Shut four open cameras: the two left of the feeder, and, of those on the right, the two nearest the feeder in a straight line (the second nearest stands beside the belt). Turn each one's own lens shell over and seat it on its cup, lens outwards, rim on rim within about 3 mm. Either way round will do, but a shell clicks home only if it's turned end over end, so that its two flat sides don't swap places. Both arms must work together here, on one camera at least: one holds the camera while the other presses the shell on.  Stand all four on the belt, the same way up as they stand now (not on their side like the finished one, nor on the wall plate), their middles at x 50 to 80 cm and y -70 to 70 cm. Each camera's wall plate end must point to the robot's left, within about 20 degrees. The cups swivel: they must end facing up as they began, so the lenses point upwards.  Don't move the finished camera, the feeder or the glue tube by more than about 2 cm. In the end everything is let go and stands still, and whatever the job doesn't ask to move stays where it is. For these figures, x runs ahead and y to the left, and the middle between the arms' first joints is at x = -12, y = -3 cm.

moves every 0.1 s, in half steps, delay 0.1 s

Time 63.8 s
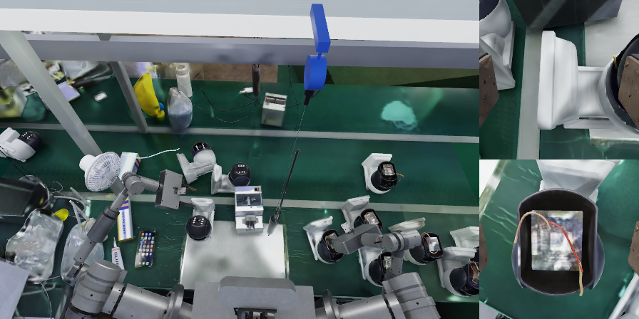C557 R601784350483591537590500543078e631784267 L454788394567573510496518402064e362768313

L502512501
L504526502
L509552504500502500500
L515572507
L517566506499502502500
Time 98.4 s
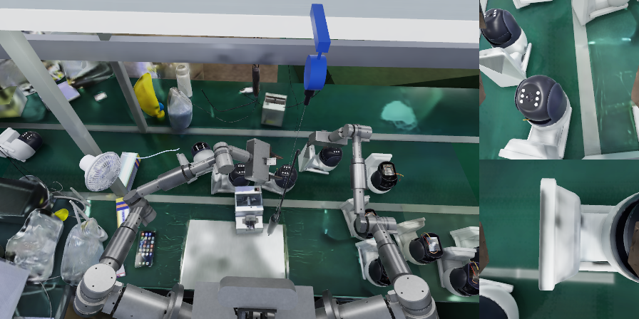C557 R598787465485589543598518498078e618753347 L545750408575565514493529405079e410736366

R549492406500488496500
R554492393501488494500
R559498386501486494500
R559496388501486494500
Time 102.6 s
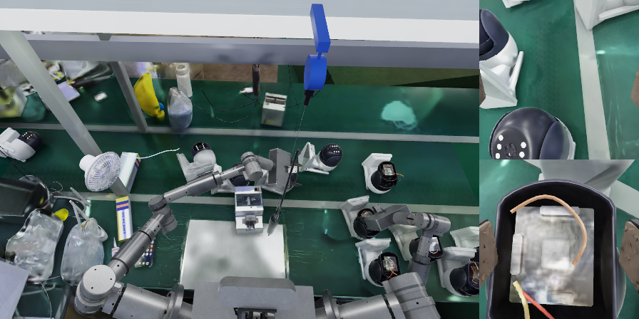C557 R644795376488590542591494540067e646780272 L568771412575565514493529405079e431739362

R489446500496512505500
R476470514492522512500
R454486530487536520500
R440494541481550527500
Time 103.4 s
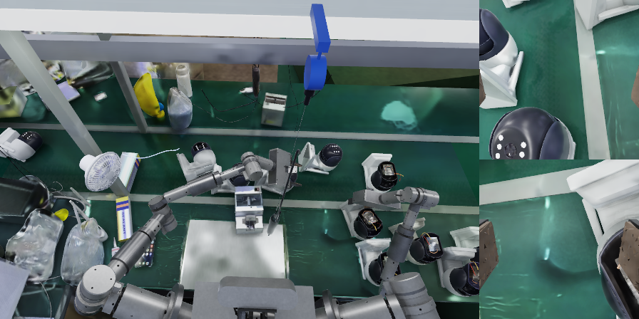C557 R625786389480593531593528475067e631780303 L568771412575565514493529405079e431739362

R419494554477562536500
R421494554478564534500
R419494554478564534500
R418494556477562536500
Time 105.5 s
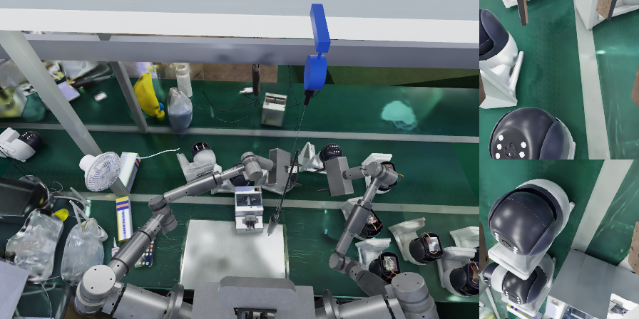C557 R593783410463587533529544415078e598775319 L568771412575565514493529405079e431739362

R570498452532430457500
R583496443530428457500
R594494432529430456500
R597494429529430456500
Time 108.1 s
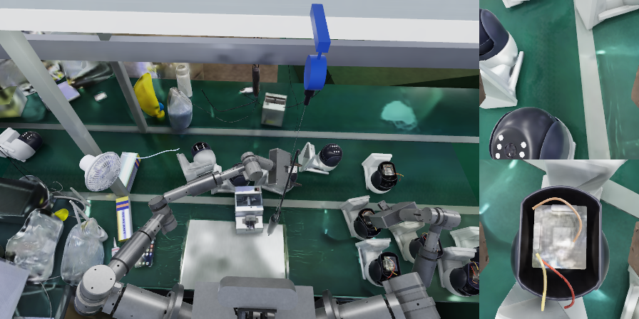C557 R644789376490592537592494539078e651778279 L568771412575565514493529405079e431739362

R491540531485504493500
R494534524489504495500
R497528512495502498500
R501524503
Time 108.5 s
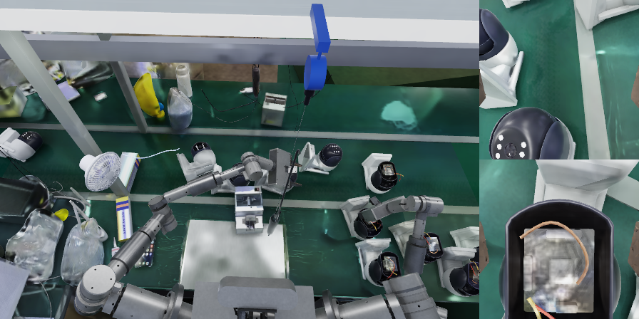C557 R642796381494595530593494537078e651777285 L568771412575565514493529405079e431739362

R501514498
hold
hold
hold
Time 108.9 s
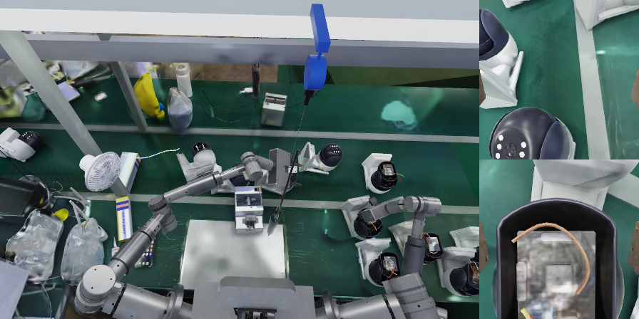C557 R643798381495595530593494537078e650778284 L568771412575565514493529405079e431739362

R500506500
R500514500
R500516500
R500514500
R500510500
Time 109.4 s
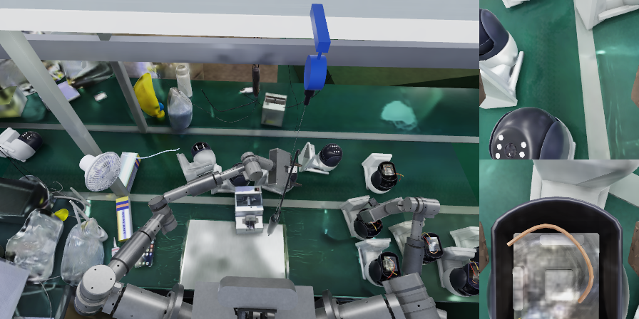C557 R643800381495595530593494536078e650778283 L568771412575565514493529405079e431739362

R500508500
R500504500500500500488
R500500500500500500488
R500500500500500500493
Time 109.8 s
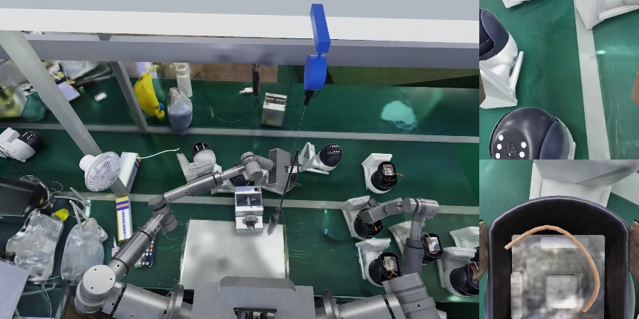C557 R643801381495595530593494536073e650778282 L568771412575565514493529405079e431739362

R500500500500500500493
R500500500500500500493
R498486499
R497472501
R496448505
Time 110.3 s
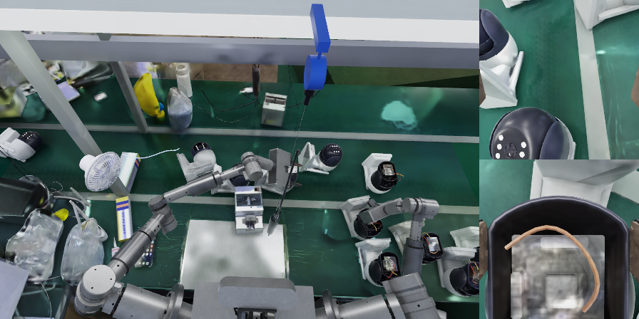C557 R643800380494596529593494537073e650778284 L568771412575565514493529405079e431739362

R493428506
R484444512498512504490
R474466519496522509490
R456482529492540518504
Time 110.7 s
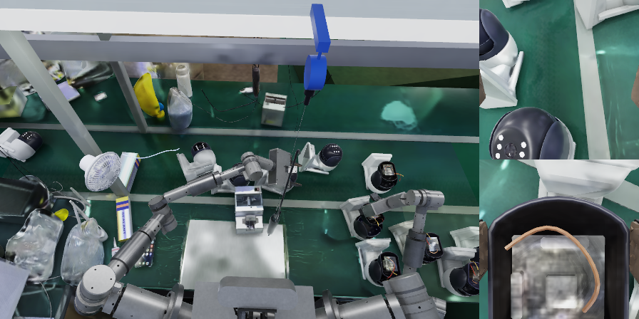C557 R640788383494596528596497529073e648776295 L568771412575565514493529405079e431739362

R440492537489554526500
R428496543487560529490
R425494545484564530490
R424494547484566530504
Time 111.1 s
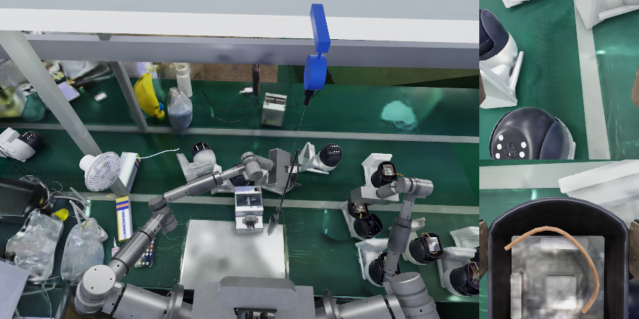C557 R627787391486596523597518483072e635777308 L568771412575565514493529405079e431739362

R424494547486566531500
R423494545486566531490
R423494545484566530490
R423494545484566530504
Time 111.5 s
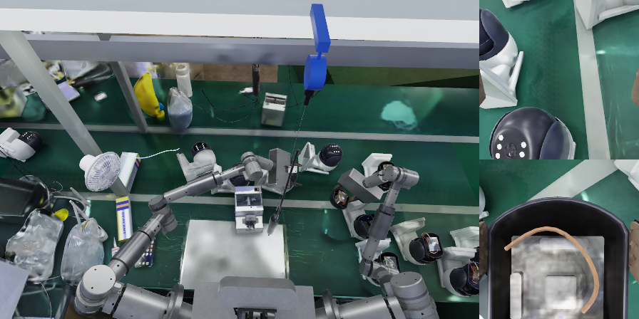C557 R612786400476595521569532435073e617776318 L568771412575565514493529405079e431739362

R425494545486564531500
R425494545486566531490
R425496545484566530490
R432496540486556527504
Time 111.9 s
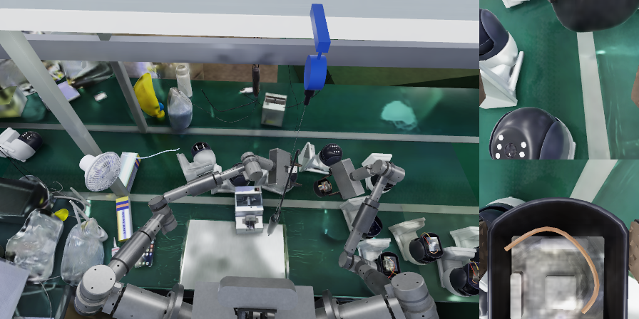C557 R597786409466591526520534408073e600773322 L568771412575565514493529405079e431739362

R441496533490548522500
R460496521493532515490
R475498513496518509490
R488498508498508504504
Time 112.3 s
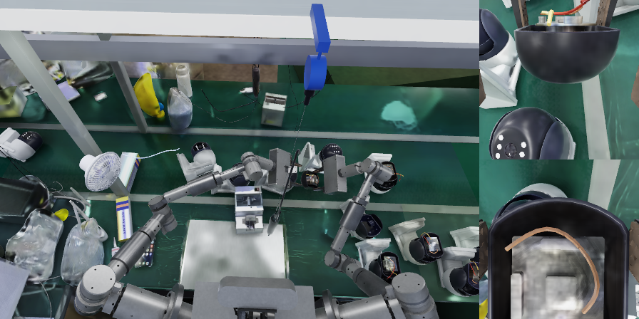C557 R587785414463588529492529405073e589771323 L568771412575565514493529405079e431739362

R497498503499502502490
R500500500500500500493
R500500500500500500494
R500500500500500500493
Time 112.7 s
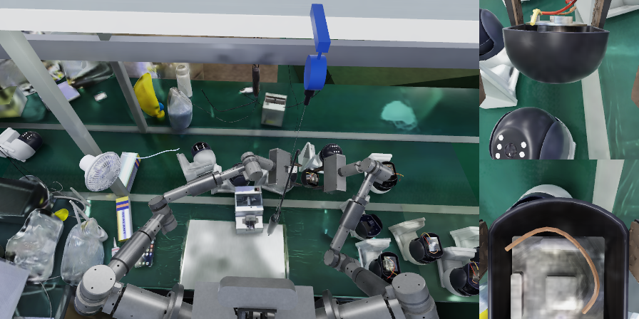C557 R588785415463588530491529405073e589771323 L568771412575565514493529405079e432739362

L514506502
L530514502
L537518501
L534520502
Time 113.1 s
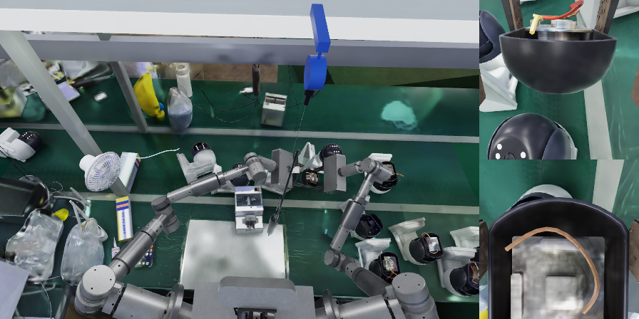C557 R588785415463588530491529405073e589771323 L573774412574565514493529405079e436739361

L530524502
L528524501
L525520502
L522516501
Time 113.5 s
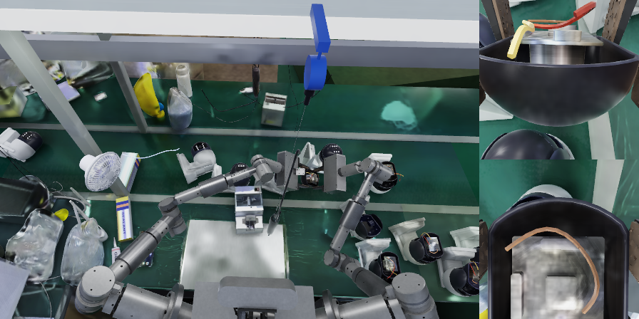C557 R588785415463588530491529405073e589771323 L578779413574565514493529405078e441738359

L513510501
L506506501
L504502500501500498487
L503500499501500498487
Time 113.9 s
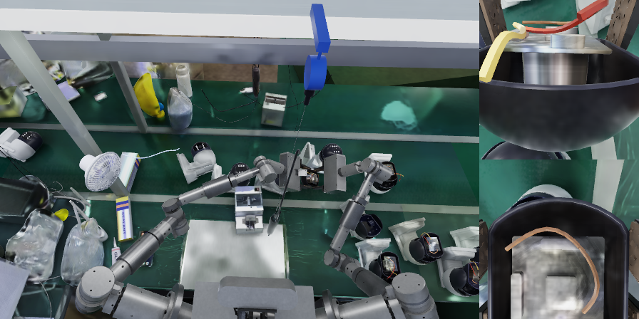C557 R588785415463588530491529405073e589771323 L580780414575565514493529405074e444738359

L500502500498500499493
L500500500500500500493
L500498500500500500493
hold
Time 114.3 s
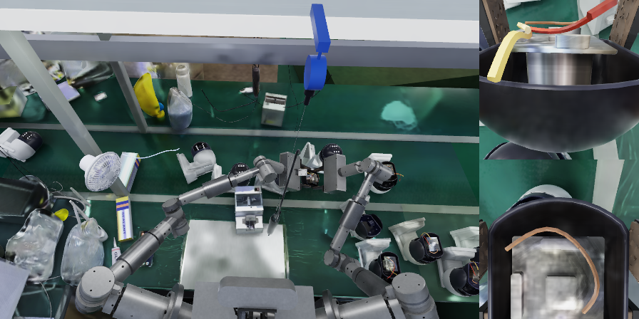C557 R588785415463588530491529405073e589771323 L580780414575565514493530405073e444738359

hold
hold
hold
R500500500500500500514
R500500500500500500506
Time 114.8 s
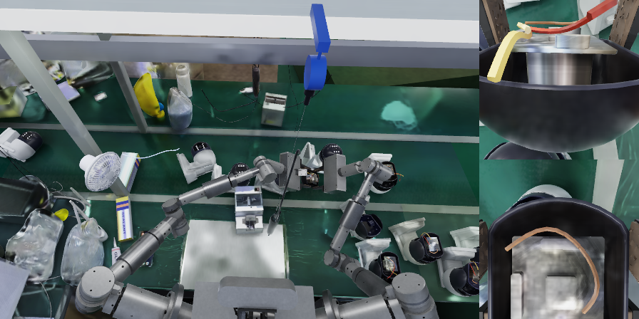C557 R588785415463588530491529405075e589771323 L580780414575565514493529405073e444738359

hold
hold
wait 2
R506486496
R511472490
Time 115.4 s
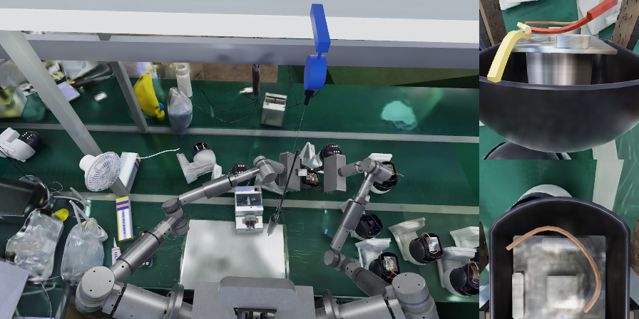C557 R588785414463588530491528405077e589770324 L580780414575565514493529405073e444738359

R523448484502498501500
R532428477504496500500
R527446484518480495500 L500500500492494499490
R516472489528464491500 L500502500484488497490
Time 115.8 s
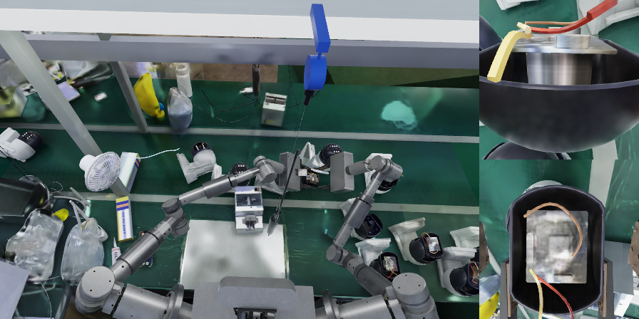C557 R592772411462586533499535406077e593770326 L580780413575565514495527404073e444738358

R512492492541448487500 L501500498468472494490
R509500495552434486500 L500500500453458492490
R510504493555430485500 L500500500441450489490
R512504492557428486500 L500500500433442488490
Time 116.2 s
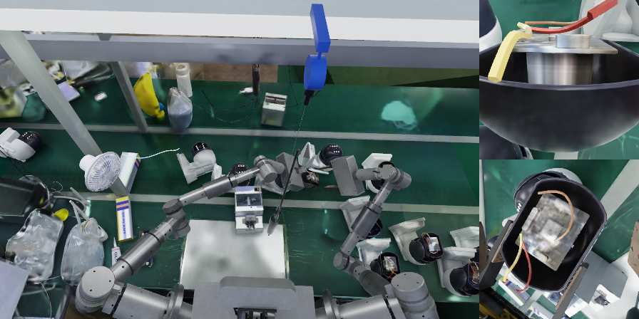C557 R594771409452577542542562434077e601775320 L580780413575565514524493403073e445739358

R512504492557428486500 L500500500431440487490
R510504493556430483500 L501500498431440487490
R510504493558432482500 L501500498430440486490
R510504493560432483500 L500500500430440486490
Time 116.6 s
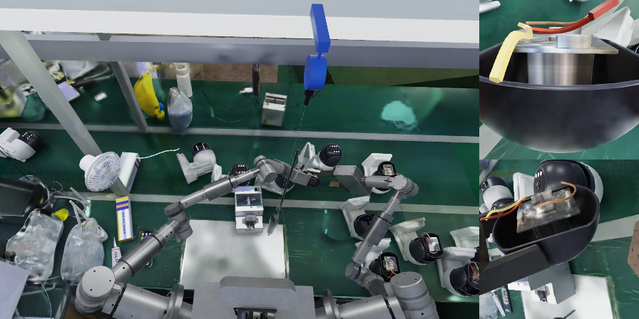C557 R595772408437565543571570498077e611780312 L580780413575565514559445441073e446741356

R509508495566442479500 L500502500431442487490
R508510497576452477500 L500500500431442487490
R506512496578456478500 L500500500430440486490e514516484
R504514495577456480500 L501500498430440486490e514514484
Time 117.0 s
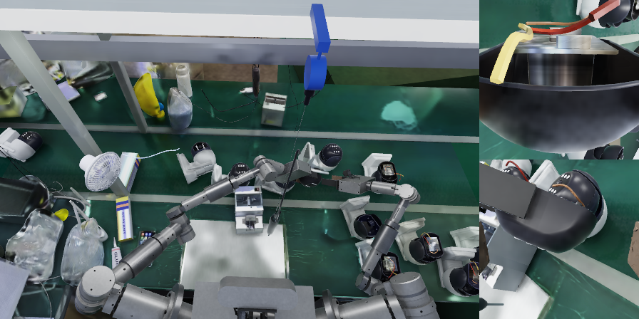C557 R597773408429551549570540560077e618783303 L580780414575565514564424508073e448743354

R503514497577456480500 L503502497431440489490
R503512497577458480500 L502500501431440489490
R503510497574460481500 L500498500440448488490
R503510497570460481500 L500500500448454490490
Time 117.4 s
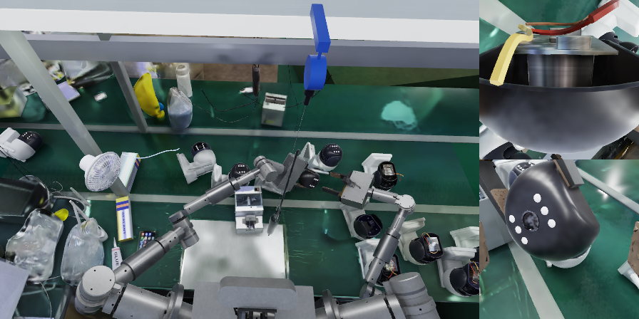C557 R597775407419534548546485587077e621784296 L580781413574566514540440569073e450746351

R503508497555470485500 L501500498464468493490
R503506499539478491500 L501500498478482495490
R491506505520488496500 L500500500490492498490
R484506511
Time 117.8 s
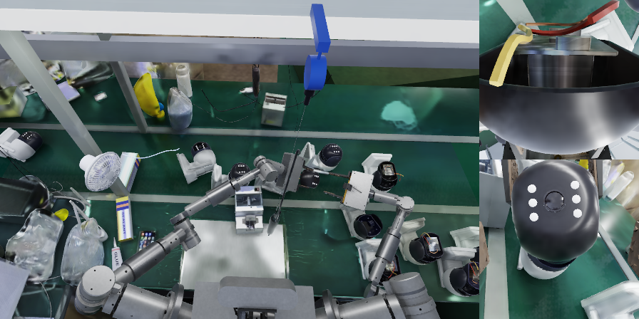C557 R598777407414527543529455585077e623784297 L580781413575565514525453585073e450746350

R486502507 Le493490510
R491502505 Le491490511
R494502504
R495502502
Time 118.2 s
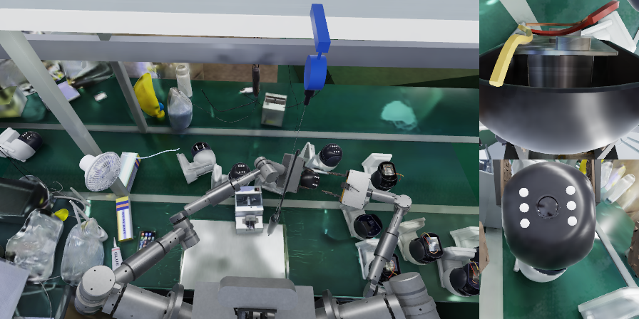C557 R595777408414527543528454584077e623784297 L580781413575565513526453585073e450746351

hold
hold
hold
hold
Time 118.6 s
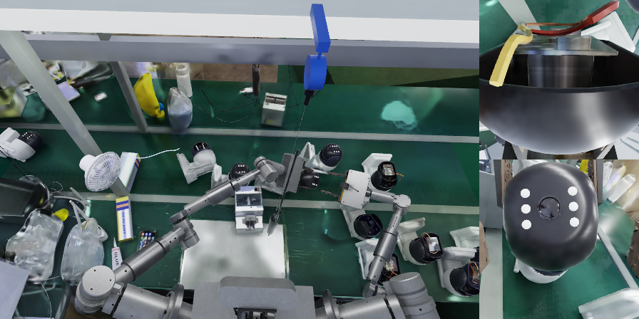C557 R595777408414527543528455584077e623784297 L580781413575565514526453584073e450746351

hold
R489508504501502492500
R480516506502502486500
R473520507502500486500
